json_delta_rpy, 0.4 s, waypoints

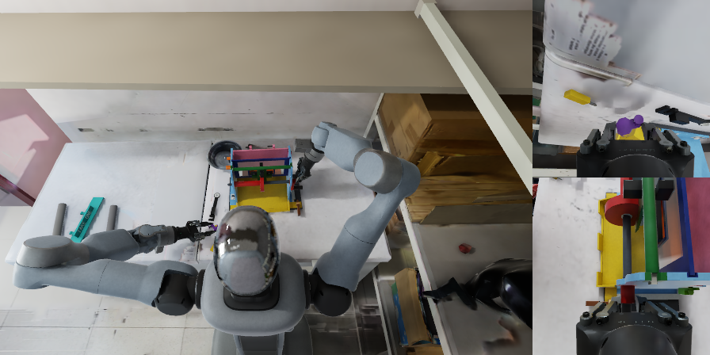R 490 -162 175, 1 26 -97, 100 5 2, 22. L 331 206 34, 40 -75 -52, 88 48 -2, 39. Camera -174 -43 1177, 56 1 -83, 1 -100 -1

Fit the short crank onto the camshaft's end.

{"right": {"position": {"x": 0.2, "y": 0.3, "z": 0.0}, "grip": 0.00}, "left": {"position": {"x": 107.4, "y": 24.6, "z": 90.7}, "rotation": {"roll": 2.9, "pitch": -7.4, "yaw": -13.9}, "grip": 0.00}}
